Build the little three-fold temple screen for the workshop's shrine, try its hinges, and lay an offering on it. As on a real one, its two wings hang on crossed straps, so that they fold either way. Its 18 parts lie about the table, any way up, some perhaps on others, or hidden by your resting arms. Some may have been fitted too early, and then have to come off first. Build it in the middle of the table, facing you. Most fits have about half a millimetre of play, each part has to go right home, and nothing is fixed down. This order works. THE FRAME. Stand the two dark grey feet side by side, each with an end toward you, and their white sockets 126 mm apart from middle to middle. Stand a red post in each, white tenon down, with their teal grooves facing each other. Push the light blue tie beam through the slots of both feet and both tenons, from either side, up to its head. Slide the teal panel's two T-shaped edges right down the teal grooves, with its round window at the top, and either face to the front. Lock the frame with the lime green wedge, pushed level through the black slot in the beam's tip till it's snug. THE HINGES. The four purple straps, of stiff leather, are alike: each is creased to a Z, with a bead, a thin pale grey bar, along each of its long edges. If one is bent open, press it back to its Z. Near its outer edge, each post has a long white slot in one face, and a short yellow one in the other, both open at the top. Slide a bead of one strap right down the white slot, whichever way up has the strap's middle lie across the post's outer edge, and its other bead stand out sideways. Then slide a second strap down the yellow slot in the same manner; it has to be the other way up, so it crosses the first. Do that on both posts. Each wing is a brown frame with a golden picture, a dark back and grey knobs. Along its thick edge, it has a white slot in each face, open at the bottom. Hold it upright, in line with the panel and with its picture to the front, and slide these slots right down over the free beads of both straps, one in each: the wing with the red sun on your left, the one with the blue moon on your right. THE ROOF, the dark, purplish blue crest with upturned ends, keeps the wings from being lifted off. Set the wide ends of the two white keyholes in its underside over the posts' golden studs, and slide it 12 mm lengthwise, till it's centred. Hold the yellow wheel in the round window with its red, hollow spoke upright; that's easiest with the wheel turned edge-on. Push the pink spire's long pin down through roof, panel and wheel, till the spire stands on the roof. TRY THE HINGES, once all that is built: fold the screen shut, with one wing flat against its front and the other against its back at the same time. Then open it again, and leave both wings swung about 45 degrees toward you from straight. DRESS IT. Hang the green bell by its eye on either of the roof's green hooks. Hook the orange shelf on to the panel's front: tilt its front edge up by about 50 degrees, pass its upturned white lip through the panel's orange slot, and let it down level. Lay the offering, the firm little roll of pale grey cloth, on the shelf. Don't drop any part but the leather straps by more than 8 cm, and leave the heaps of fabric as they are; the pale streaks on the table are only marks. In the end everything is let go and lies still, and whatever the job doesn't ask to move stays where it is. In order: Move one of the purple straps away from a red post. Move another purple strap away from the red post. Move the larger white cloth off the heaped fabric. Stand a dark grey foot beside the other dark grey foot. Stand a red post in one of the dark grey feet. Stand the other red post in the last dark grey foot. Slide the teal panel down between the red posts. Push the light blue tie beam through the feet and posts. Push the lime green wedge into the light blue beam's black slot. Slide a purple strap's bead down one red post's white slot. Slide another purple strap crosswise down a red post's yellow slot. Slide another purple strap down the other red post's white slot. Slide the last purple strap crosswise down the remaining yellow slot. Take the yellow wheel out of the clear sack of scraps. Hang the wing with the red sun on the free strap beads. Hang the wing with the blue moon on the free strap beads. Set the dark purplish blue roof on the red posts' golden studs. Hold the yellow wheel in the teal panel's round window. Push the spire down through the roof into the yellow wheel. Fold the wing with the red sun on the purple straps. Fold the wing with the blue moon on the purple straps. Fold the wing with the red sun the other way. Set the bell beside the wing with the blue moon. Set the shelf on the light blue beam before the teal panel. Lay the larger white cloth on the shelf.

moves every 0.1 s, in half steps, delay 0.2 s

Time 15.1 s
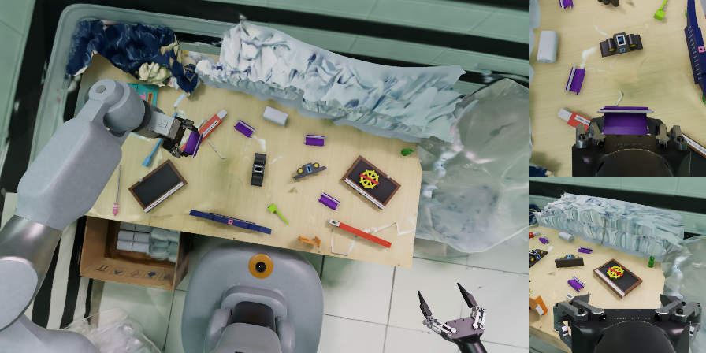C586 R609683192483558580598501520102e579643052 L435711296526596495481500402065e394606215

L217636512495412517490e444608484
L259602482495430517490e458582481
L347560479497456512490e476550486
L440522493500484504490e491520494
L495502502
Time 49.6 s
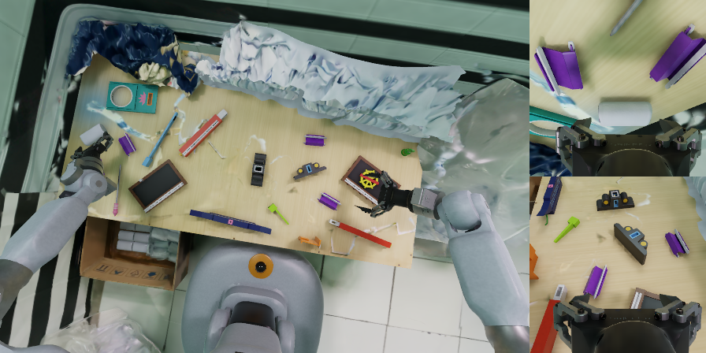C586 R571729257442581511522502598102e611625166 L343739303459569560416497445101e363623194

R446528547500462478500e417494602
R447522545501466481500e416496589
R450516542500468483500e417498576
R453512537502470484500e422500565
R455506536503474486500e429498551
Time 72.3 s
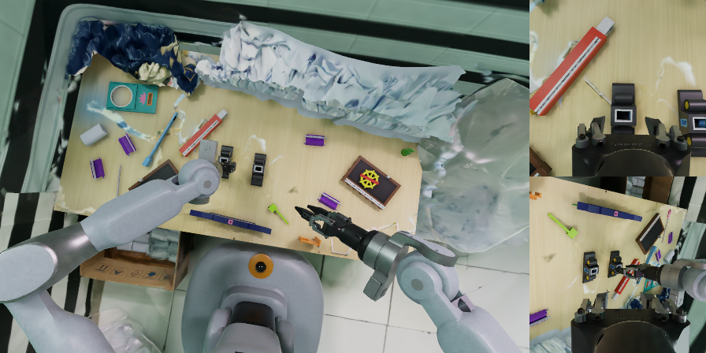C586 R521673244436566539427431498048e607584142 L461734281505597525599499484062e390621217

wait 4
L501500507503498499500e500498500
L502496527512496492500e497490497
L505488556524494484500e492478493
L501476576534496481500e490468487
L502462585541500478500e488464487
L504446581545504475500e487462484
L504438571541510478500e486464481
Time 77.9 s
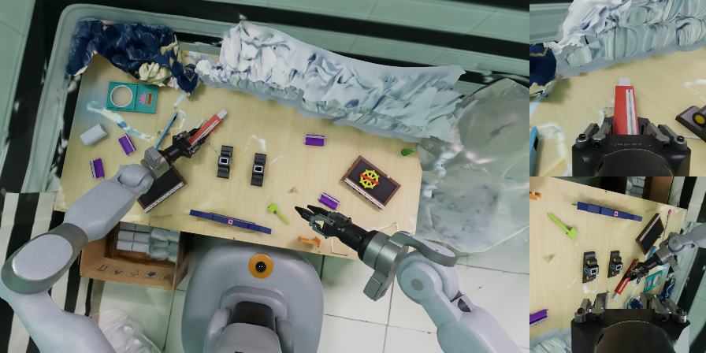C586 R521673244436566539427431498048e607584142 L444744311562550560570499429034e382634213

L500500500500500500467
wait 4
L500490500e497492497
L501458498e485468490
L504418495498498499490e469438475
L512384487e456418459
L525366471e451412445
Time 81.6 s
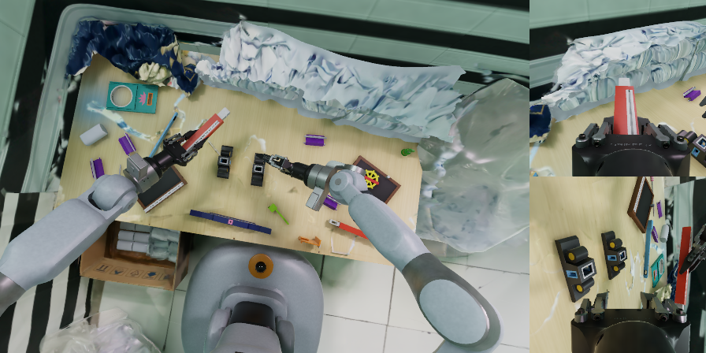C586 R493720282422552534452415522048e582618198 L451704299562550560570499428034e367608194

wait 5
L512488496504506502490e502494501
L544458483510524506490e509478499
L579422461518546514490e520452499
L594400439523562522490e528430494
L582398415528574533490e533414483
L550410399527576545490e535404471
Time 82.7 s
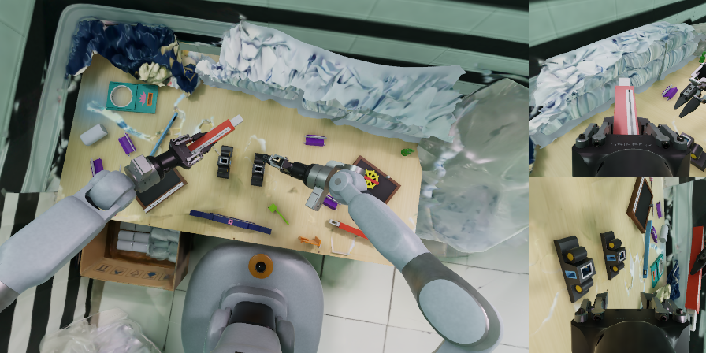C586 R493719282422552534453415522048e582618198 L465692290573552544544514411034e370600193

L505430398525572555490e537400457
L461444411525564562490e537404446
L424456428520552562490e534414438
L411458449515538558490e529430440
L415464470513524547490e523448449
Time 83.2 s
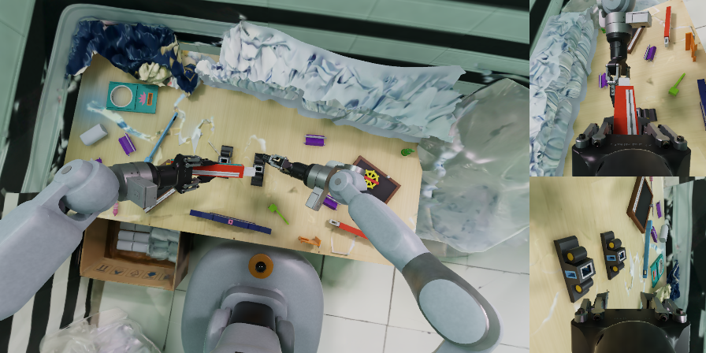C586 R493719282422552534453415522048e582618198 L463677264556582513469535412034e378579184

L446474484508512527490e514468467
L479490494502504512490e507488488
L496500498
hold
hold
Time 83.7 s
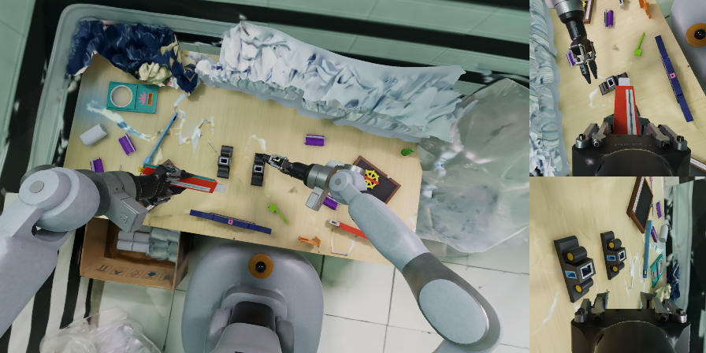C586 R493719282422552534453415522048e582618198 L451672260538592513451531419034e382570176

hold
L497504501501502503490e501500503
L492514503502504505490e501502507
L489526506504508510490e505504513
L485538509508514518490e509504521
L482546512510518523490e513506527
L481552514511520526490e513508531
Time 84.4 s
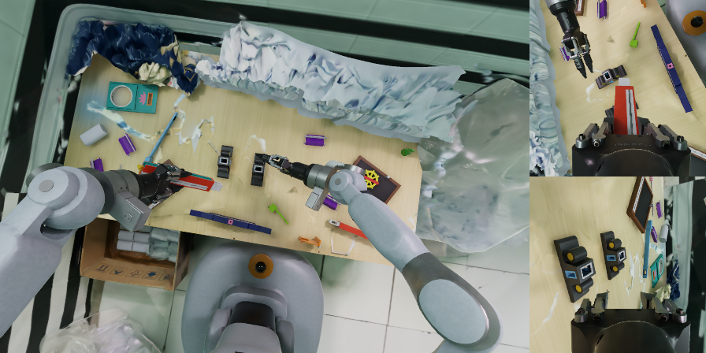C586 R493719282422552534453415522048e582618198 L447677262530594514444530423034e383570179

L484556519513524527490e515510536
L488556523515530528490e518514540
L492554525515532528490e518516542
L501552529517534528490e519518542
L511550531517538526490e521520543
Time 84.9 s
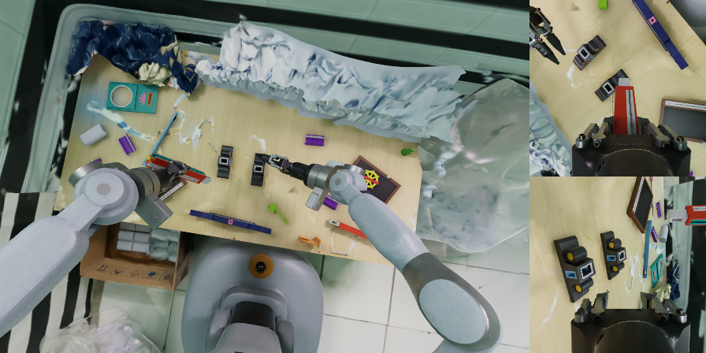C586 R493719282422552534453415522048e582618198 L442690268509597524420521443034e387573187

L524546527517542522490e519522542
L531542525516542519490e518524540
L540540523517540518490e518524540
L548536520516540515490e519526538
L554534511513538512490e516524535
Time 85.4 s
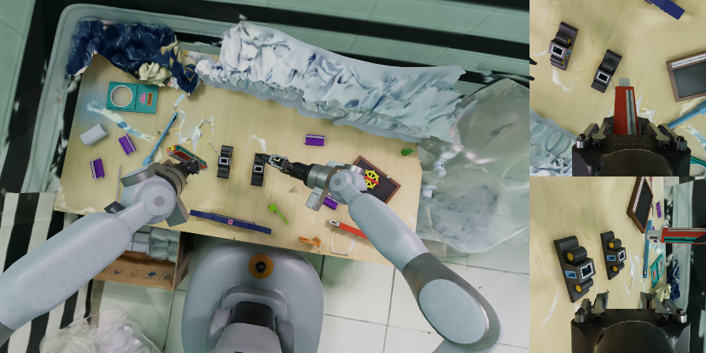C586 R493719282422552534453415522048e582618198 L446701278500592540402509480034e392578197

L553530508511534509490e516524530
L550526503510530506490e514520525
L543520500509526506490e511518520
L533514498505518504490e507514514
L523510496502510501490e505508509
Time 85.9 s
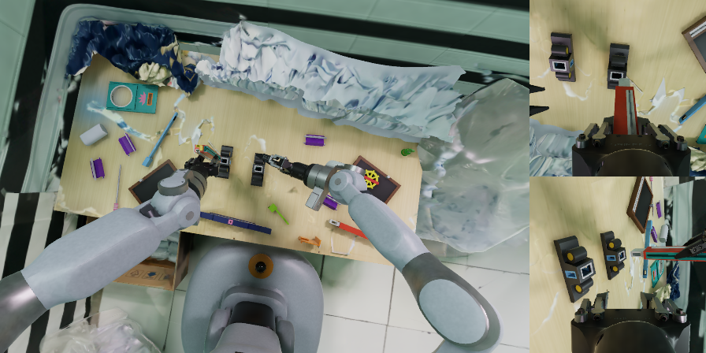C586 R493719282422552534453415522048e582618198 L458708281506587550401500511034e395583204

L510504497e503502503
hold
hold
hold
hold
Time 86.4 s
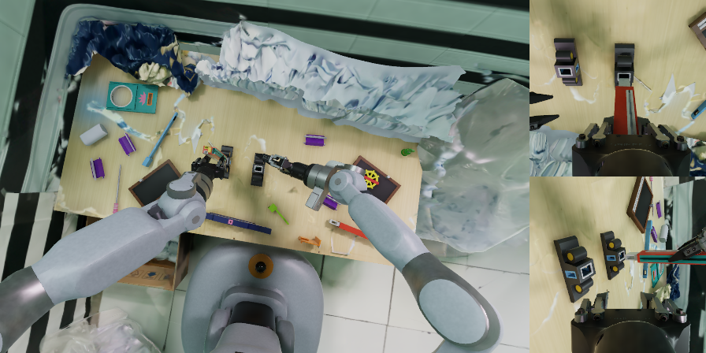C586 R493719282422552534453415522048e582618198 L460709281508586550401500515034e396585206

L500502500
L500502500498498499490
L500506500
L502510501
L503512499
L502510501
L500510500
L500510500
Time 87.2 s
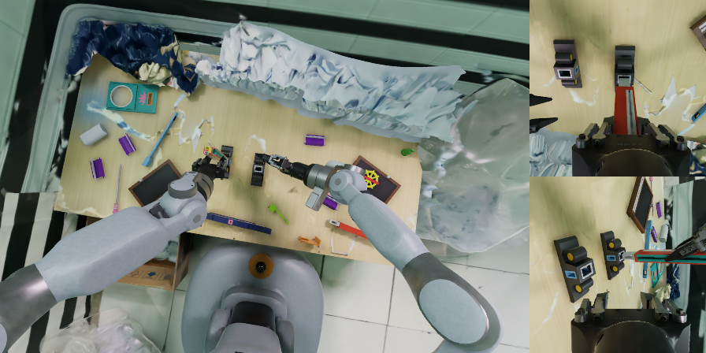C586 R493719282422552534453415522048e582618198 L461711281507587550401500514034e397586207

L500508500
L500508500
L499510502
L499508502
L500504500
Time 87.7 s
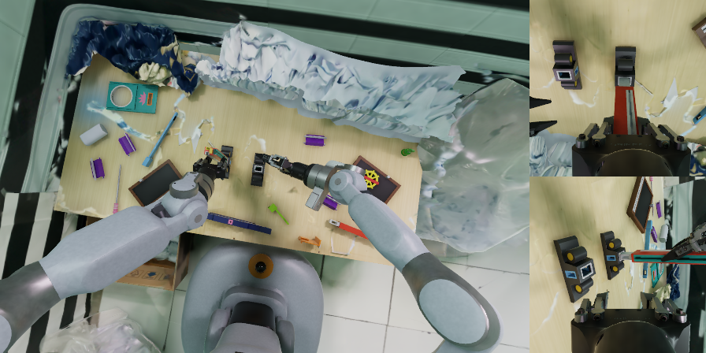C586 R493719282422552534453415522048e582618198 L461713281507586550401500515034e397587208

hold
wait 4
L500510500
L500518500
L500522500
L500520500
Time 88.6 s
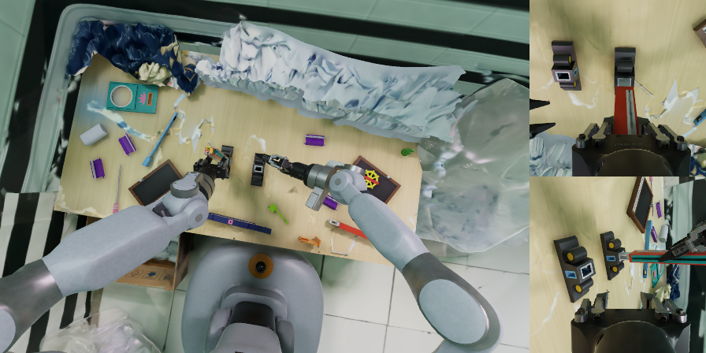C586 R493719282422552534453415522048e582618198 L461715281508586550401500514034e398588209

L498514499
L498510499
L500510500
L500512500
L498510499
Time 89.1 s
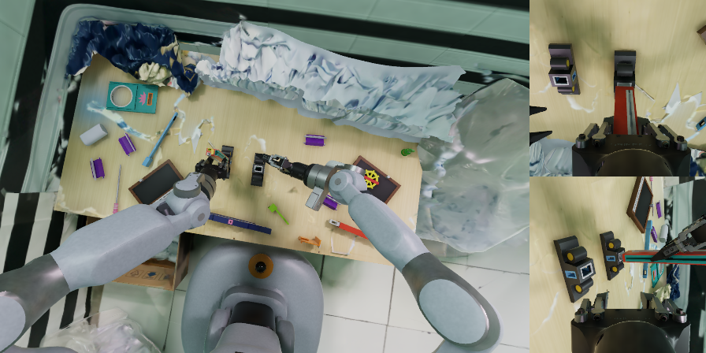C586 R493719282422552534453415522048e582618198 L461718281508587550401500514034e399589210

L498508499
L498508499
L500508500
L499508502
L499504502
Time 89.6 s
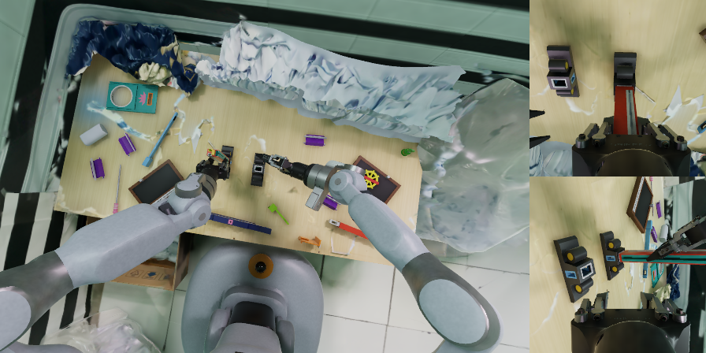C586 R493719282422552534453415522048e582618198 L461720281507587550401500514034e399590211

hold
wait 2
L500500500500500500515
L500500500500500500515
L501498498500500500513
L501496498
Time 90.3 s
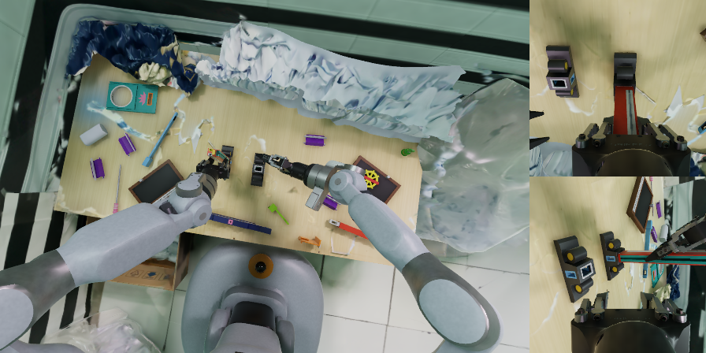C586 R493719282422552534453415522048e582618198 L461721281508587550401500514044e399590211

L499476487
L495456474
L495446470
L496448468
L499468480
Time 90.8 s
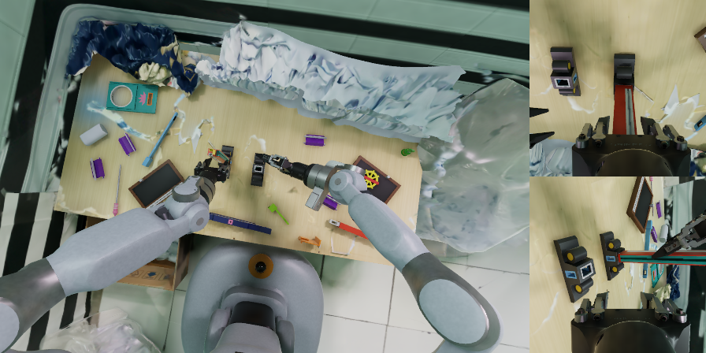C586 R493719282422552534453415522048e582618198 L460714277507586550401500514048e397587208

L501488492
hold
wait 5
R517502505499504497500e506496496
R564504513495514491500e518480483
R632506519489528485500e536458465
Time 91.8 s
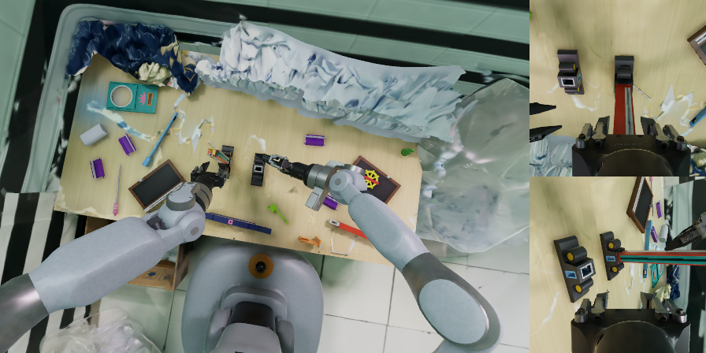C586 R494720283422553535453415523048e584616196 L460710275508586550401500514048e394584204

R693506514485542479500e553442444
R736506493477554478500e563432424
R755504457469562481500e566428406
R754504418462568487500e569434390
R725506376456568497500e567444378
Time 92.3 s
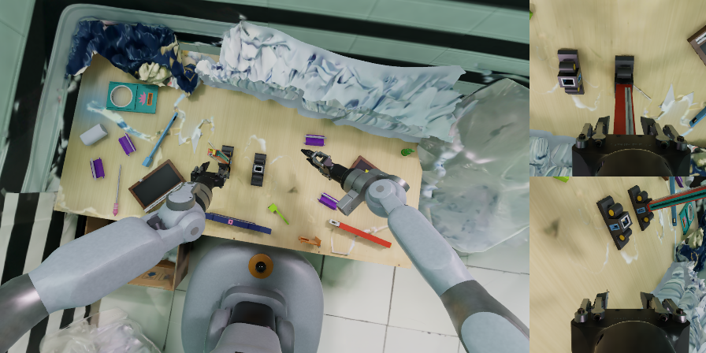C586 R544722282451572549457431558048e595605182 L460710275508586550401500514048e394584204

R676512343453566509500e560460373
R616514327453562520500e553476375
R555516324456552529500e546490383
R504512342460542535500e537504394
R473506370467532534500e528512414
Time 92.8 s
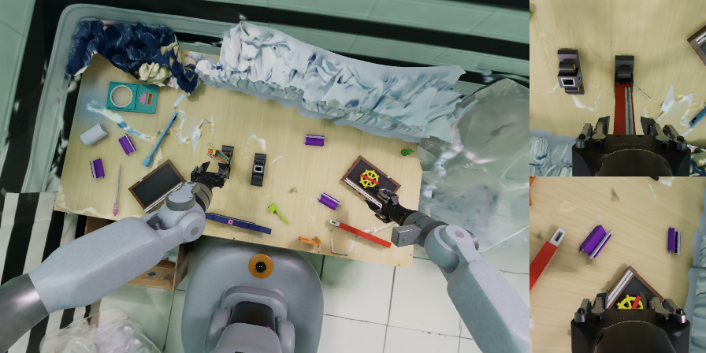C586 R584727242468588536508464593048e609596155 L460710275508586550401500514048e394584204

R460498406475522529500e519512437
R469496444486512518500e511508461
R487498479495504507500e505504483
R495498496
R496498498
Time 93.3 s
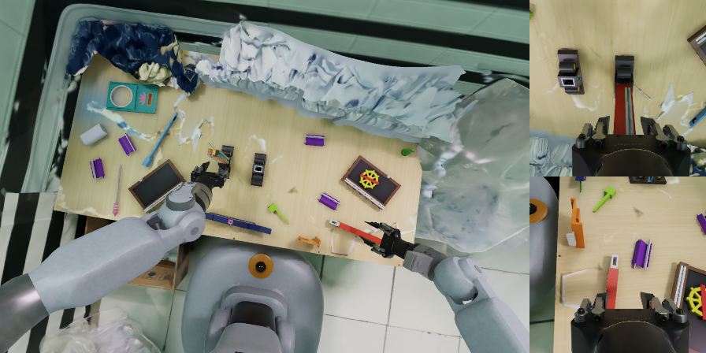C586 R578728221456586526529487595048e614598139 L460710275508586550401500514048e394584204

hold
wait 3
R509526489492506503500e507520505
R529568466477516510500e516552513
R538580459472518510500e518560514
R526548478486510503500e510534508
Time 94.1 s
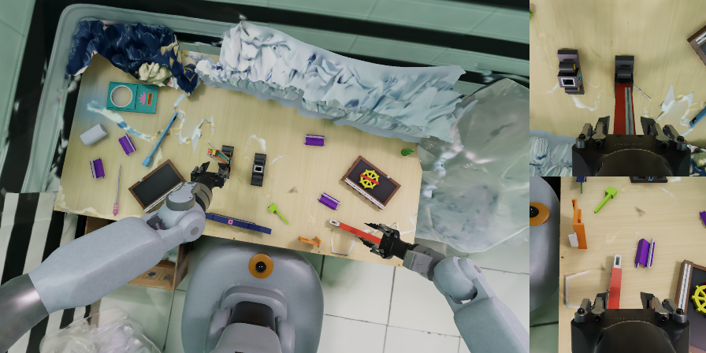C586 R579733218453586521534495594048e615600139 L460710275508586550401500514048e394584204

R508512497
hold
hold
hold
hold
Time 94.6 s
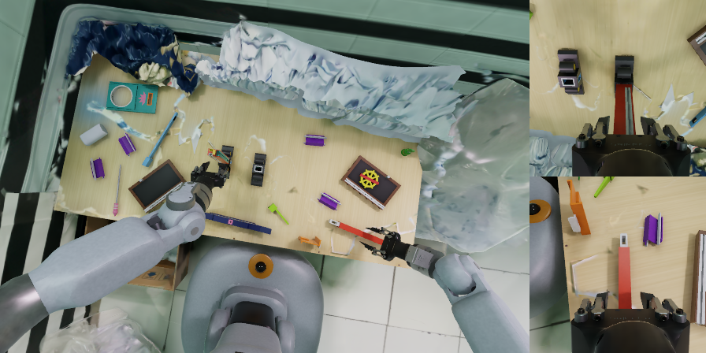C586 R583739215453586518538502592048e617607141 L460710275508586550401500514048e394584204

R497508503502500501486
R494514504502502501486
R490520503500500500490
R490520504
R490518504
R495510502
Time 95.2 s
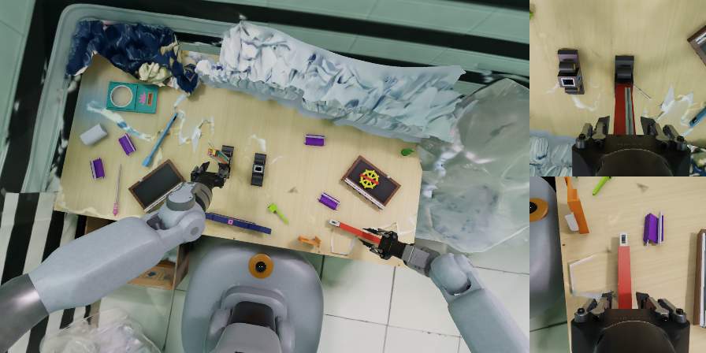C586 R581742216453586519539501592035e617608143 L460710275508586550401500514048e394584204

R497508503
R495508507
R496510505
R495508502
R496508505
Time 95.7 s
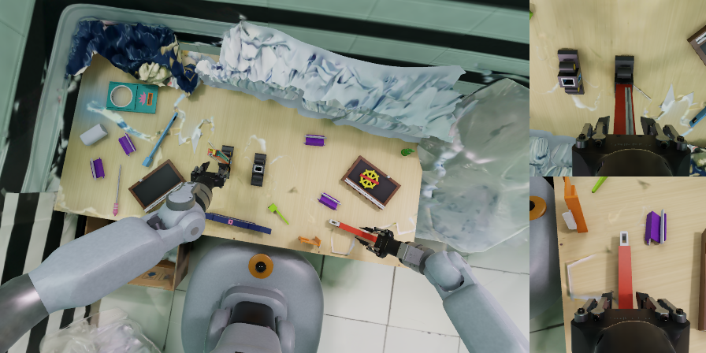C586 R579745216453586518539501592035e617609146 L460710275508586550401500514048e394584204

R496508505
R497506503
R498502504502500501465
R498500504502500501466
R499500502500500500478
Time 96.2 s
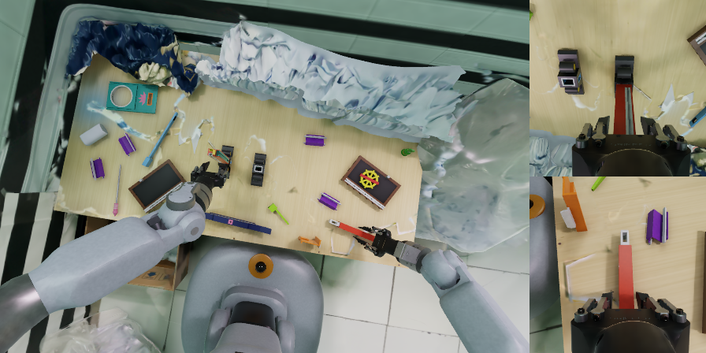C586 R579747217453586519539501592022e617610147 L460710275508586550401500514048e394584204

R500500500500500500481
R500500500500500500481
R499500502500500500481
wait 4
R498488506e498494499
R486460518e494474500
R472420532e486450498
R463388539502496501490e477430493
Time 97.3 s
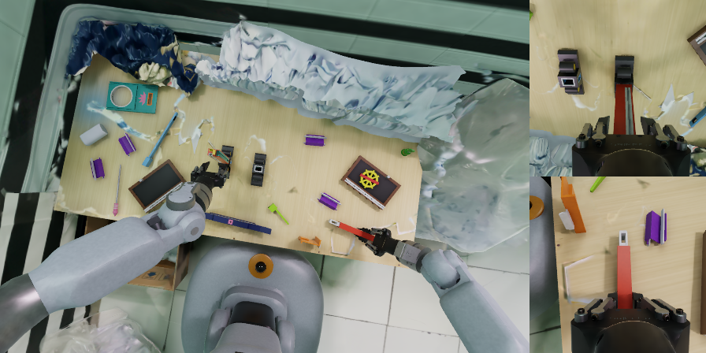C586 R578744218453586519539502592020e616606147 L460710275508586550401500514048e394584204

R462370536e473418482
R464368524e468416472
R469378513e469422466
R477402504e473438465
R486438498501500498490e482460475
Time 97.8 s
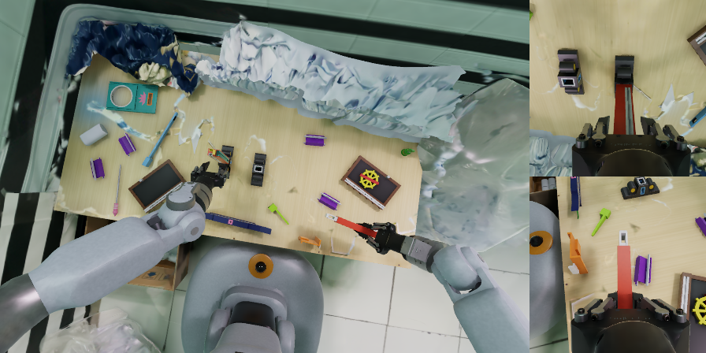C586 R569714225452586518538502592020e610591144 L460710275508586550401500514048e394584204

R494474498e493482486
R497494497
hold
hold
hold
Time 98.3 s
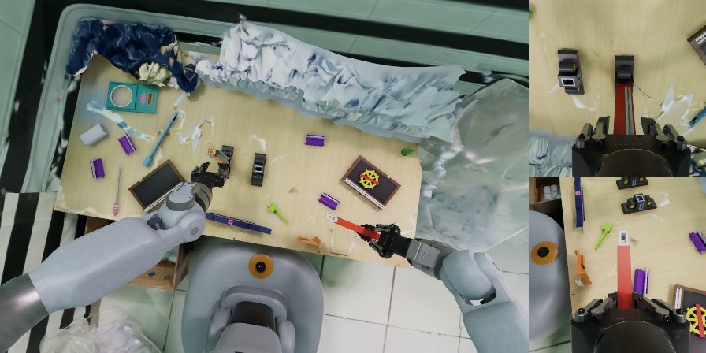C586 R567707225453586518538501592020e607584141 L460710275508586550401500514048e394584204

hold
R501504498502498496490e500500500
R503516497502492486490e497496507
R506530496505482472490e491492518
R504534502509474463490e486490529
R502534512514466456490e483490536
R494526530520458450490e481490542
R480512544528452453490e479490546
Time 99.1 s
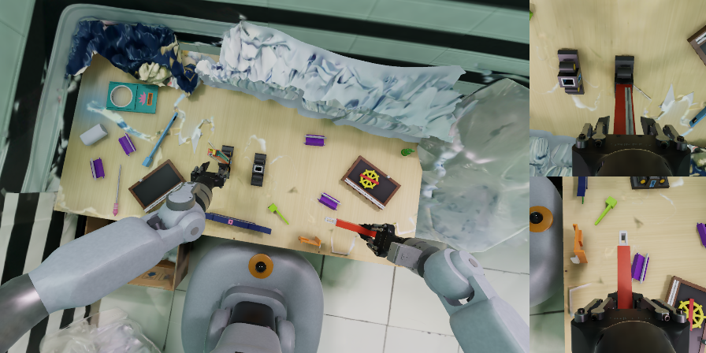C586 R571714226476595519519486597020e605582145 L460710275508586550401500514048e394584204

R458496556533448457490e477492545
R440484562535450462490e477494545
R419474562535450471490e478496543
R414470551532454479490e481498536
R423474536527464487490e487500527
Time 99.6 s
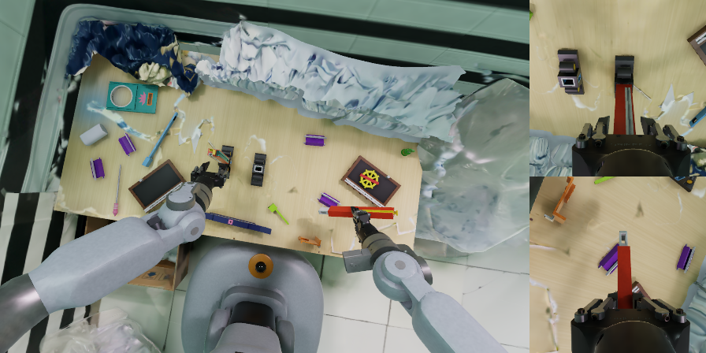C586 R562711242501590545466458584020e600580155 L460710275508586550401500514048e394584204

R449484518516478493490e491500516
R477496504505492498490e497500507
R493498501
hold
hold
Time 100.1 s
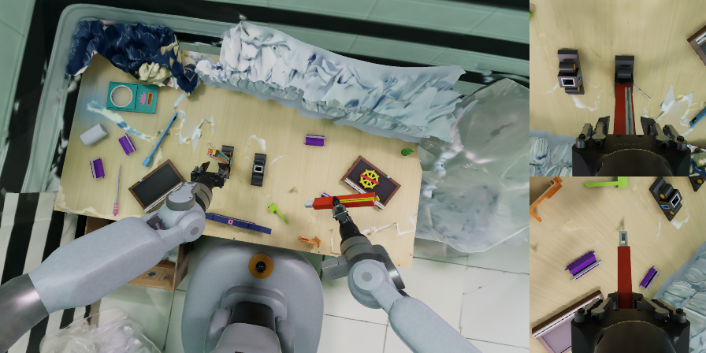C586 R551707247498583556450451572020e597580160 L460710275508586550401500514048e394584204

hold
R499498508e499500502
R498492525507494499490e498502506
R497482550515488495490e497504512
R495474569520484493490e494506519
R490464589527480492490e492508525
R482456603532476489490e490512530
R472450607535470488490e489516537
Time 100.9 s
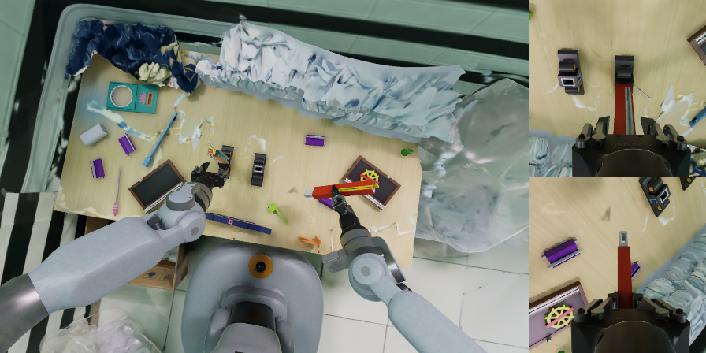C586 R549701261494574567440444556020e596582164 L460710275508586550401500514048e394584204

R460444609538464487490e489518539
R447444604538460485490e485522542
R433444596539458484490e484524545
R419448582539454484490e483528547
R409456564537448483490e483532547
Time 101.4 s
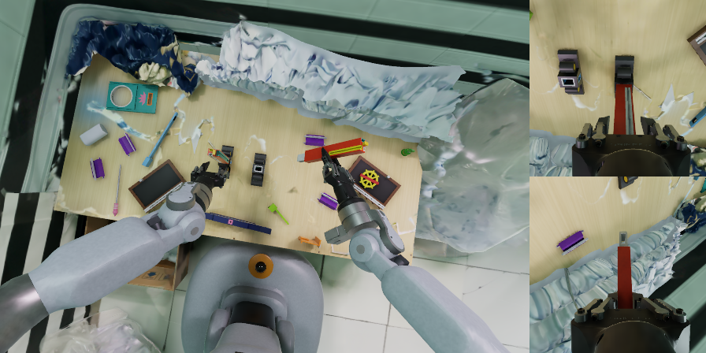C586 R536685288474548584420441509020e593586173 L460710275508586550401500514048e394584204

R404470545535446482490e481534546
R400482528534446481490e480538548
R401500509530444480490e479540546
R408514493526444478490e480540544
R418532479522446479490e479542541
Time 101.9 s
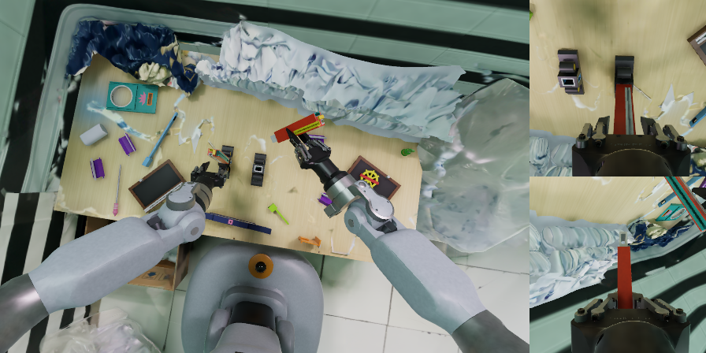C586 R508677296438529573423462449020e588594184 L460710275508586550401500514048e394584204

R429544469520448478490e480544539
R442556461516450476490e481544536
R456562459513454479490e481542531
R469566459510458480490e482540529
R481568462508462480490e483538526
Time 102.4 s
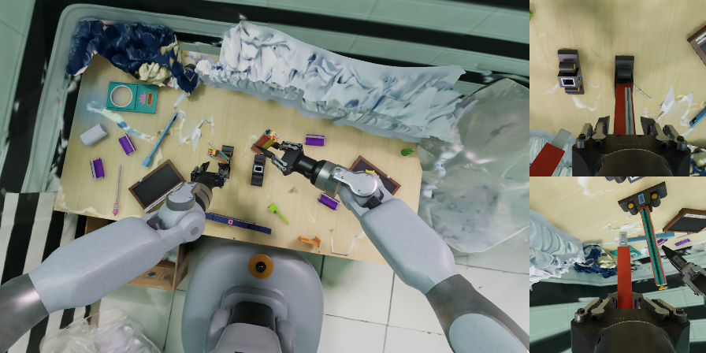C586 R490689285416535541453488413020e583604193 L460710275508586550401500514048e394584204

R491562468506468481490e485532520
R498554473504474484490e487528516
R501544477503480486490e490522513
R502534484502486490490e493516508
R500518494500492496490e495510507
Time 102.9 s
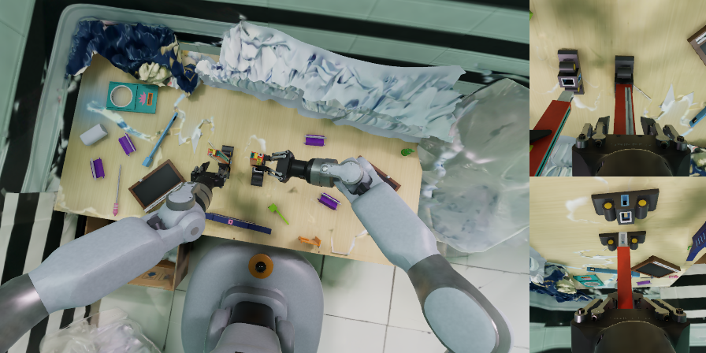C586 R487705275414548517479499402020e580612198 L460710275508586550401500514048e394584204

R500508500e497506503
hold
hold
hold
hold
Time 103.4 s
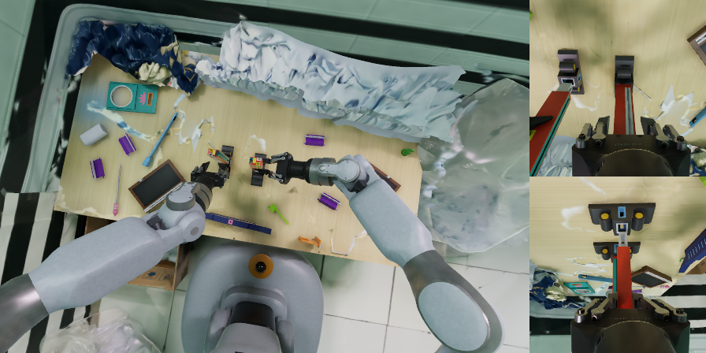C586 R487707274415550514483499401020e579614200 L460710275508586550401500514048e394584204

R502500501501498498490
R502502501499496497490
R502506501
R501508503
R500510500
R500510500
R500512500
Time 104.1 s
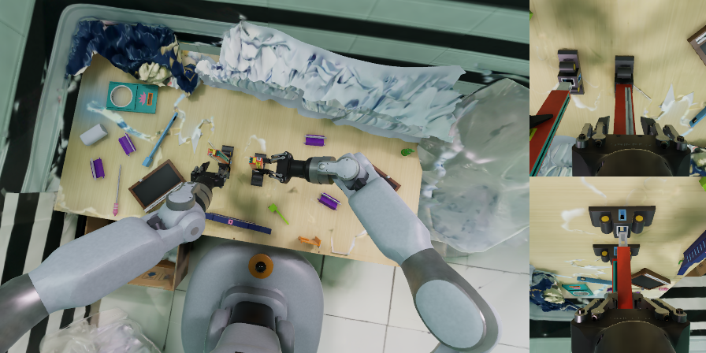C586 R487709274415551513484499401020e578614200 L460710275508586550401500514048e394584204

R500512500
R503508499
R503508499
R502510501
R502508501e507514499
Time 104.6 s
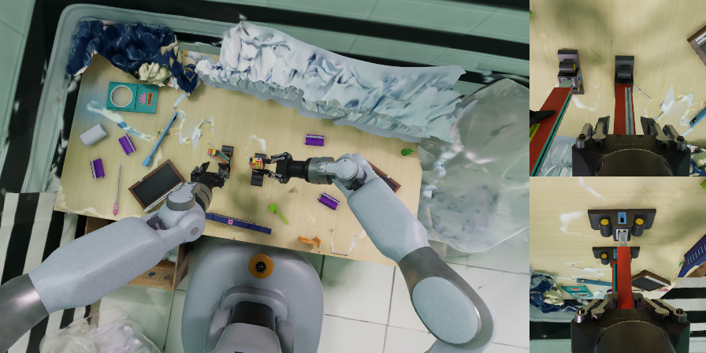C586 R487711274415551513484499401020e578616201 L460710275508586550401500514048e394584204

R501504498e508510497
hold
hold
hold
R500502500
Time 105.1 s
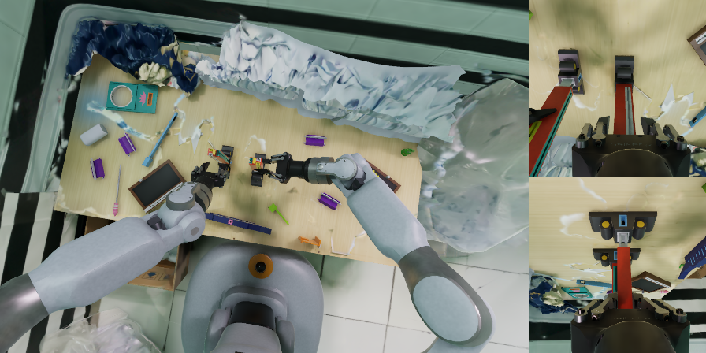C586 R487712274415551513484499401020e579618201 L460710275508586550401500514048e394584204

hold
R501510498
R501518498
R500522500
R498522499
R500516500
R500512500
R500512500
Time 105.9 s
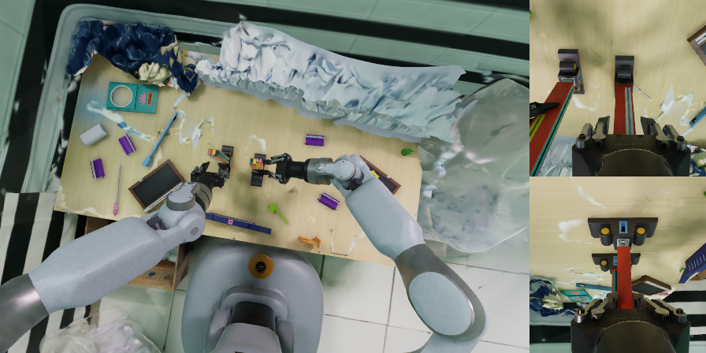C586 R487716274415551513484498401020e578620201 L460710275508586550401500514048e394584204

R500512500e505516498
R500512500e507516499
R499508502
R499508502
R499506502
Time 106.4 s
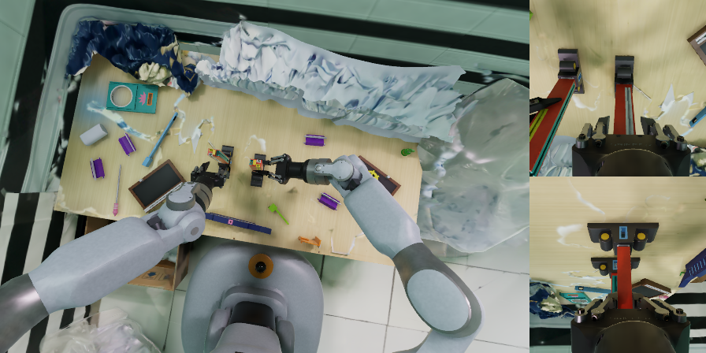C586 R487718274415551512485499401020e579623201 L460710275508586550401500514048e394584204

R499506502
R499504502
hold
hold
hold
